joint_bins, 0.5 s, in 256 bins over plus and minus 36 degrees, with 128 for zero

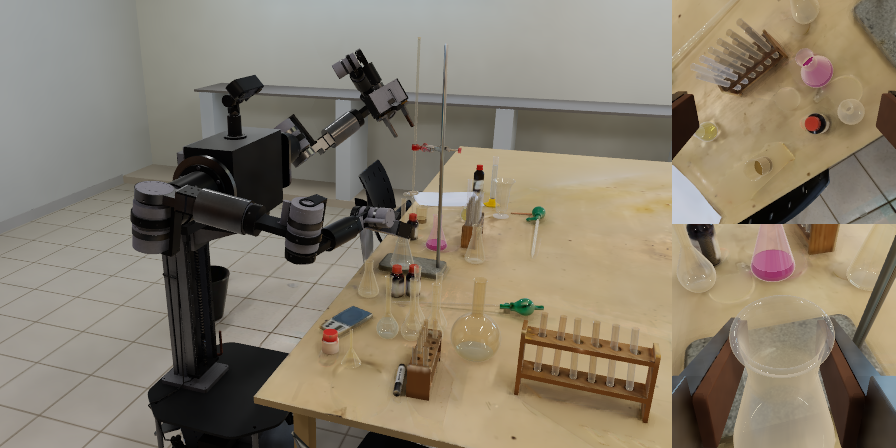R joints -10 94 2 -73 73 26 7, 503 175 154, 26 86 -45, 96 -28 1, 28. L joints -41 42 -18 -115 -106 109 -31, 418 462 435, 54 0 -84, -53 -77 -35, 74. Camera 951 -1674 874, -32 88 -34, 94 35 0

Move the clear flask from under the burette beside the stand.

128 99 121 78 116 126 144 57 128 128 128 128 128 128 128 255
